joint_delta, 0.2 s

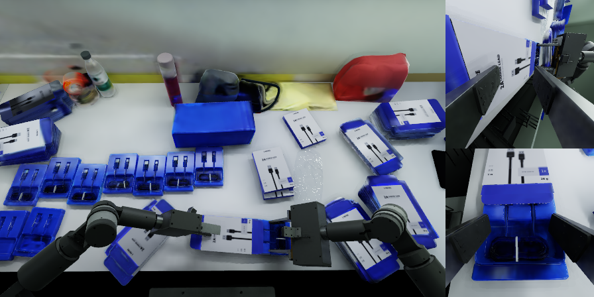R joints 127 -63 50 78 -103 73 -60, 363 -204 27, 5 66 -75, 100 -10 -2, 74. L joints -114 -88 141 -88 -62 59 -40, 377 -16 55, -6 -84 -53, -4 -53 85, 41. Camera 259 -46 800, 47 0 -89, -1 -100 0

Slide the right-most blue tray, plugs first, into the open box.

R507488491496495498506507 L500500500500500500500499
